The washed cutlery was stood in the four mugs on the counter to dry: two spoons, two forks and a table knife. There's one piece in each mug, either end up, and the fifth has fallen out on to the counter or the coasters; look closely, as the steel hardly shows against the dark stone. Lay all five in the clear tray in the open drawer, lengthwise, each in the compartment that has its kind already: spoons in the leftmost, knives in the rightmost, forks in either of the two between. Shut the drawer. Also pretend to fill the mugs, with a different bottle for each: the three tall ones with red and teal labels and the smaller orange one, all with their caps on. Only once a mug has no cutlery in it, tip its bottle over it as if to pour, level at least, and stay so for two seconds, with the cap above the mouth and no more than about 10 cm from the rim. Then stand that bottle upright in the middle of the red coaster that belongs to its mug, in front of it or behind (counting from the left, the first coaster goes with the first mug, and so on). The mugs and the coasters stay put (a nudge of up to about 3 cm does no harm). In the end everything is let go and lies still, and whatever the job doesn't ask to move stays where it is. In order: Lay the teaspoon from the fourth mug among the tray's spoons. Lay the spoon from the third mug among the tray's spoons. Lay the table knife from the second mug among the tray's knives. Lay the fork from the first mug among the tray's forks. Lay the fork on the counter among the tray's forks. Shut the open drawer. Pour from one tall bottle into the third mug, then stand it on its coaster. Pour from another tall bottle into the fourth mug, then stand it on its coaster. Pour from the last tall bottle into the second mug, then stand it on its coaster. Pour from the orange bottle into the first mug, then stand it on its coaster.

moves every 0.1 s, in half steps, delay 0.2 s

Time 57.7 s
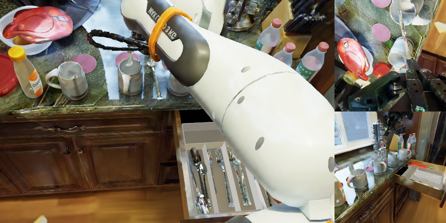C557 R490647394455585527518538409003e544582260

R511486490494500496498
R507488497
R502488499
R497490499
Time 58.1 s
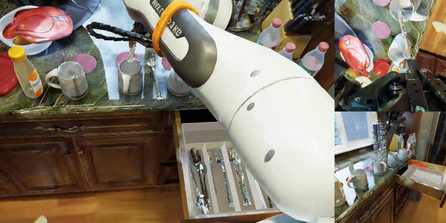C557 R491642393457586526518536409003e544582258

R496494500
R496498500
hold
hold
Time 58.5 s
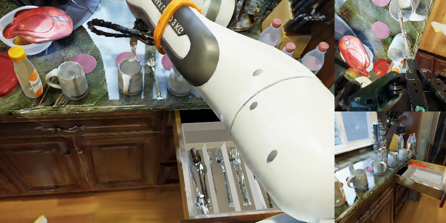C557 R492640392457587525518536408003e544582258

hold
hold
hold
hold
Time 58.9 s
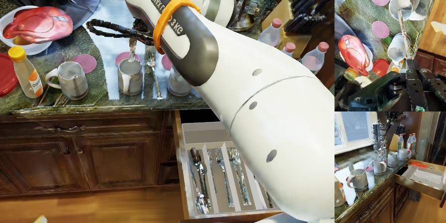C557 R491640392457587525518535408003e544582258

hold
R528512493497512499498
R553526486492522497498
R569534478489528496498
R583542470488532494498
R589542460488534494498
